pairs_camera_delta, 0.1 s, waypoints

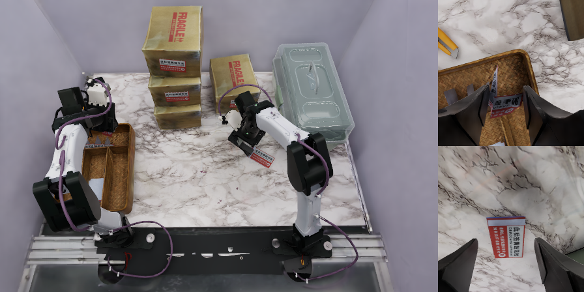R 125 -1 1049, -13 35 93, 54 -76 36, 69. L -396 -89 970, 12 -29 95, 99 15 -8, 40. Camera 982, 1 -46 -89

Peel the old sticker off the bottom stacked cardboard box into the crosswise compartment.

R: position x=+1 y=+3 z=+0 rotation rx=-0.9 ry=+0.0 rz=+0.0 grip=+1 | L: position x=+0 y=+0 z=+0 rotation rx=+0.3 ry=+0.0 rz=-0.1 grip=-10
